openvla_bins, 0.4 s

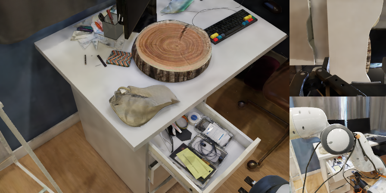R 356 318 1111, -67 -57 48, 0 -64 -76, 88. Camera 950, 0 -64 -77

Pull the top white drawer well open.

128 128 128 128 128 128 255
